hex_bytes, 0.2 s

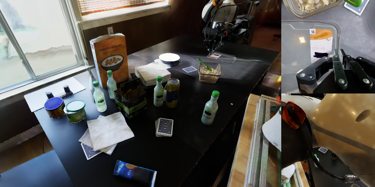R 488 417 1037, -3 100 1, -76 -3 65, 7. Camera 517, -2 59 80, 100 4 0

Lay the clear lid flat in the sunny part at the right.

81280395981280B80BFFF
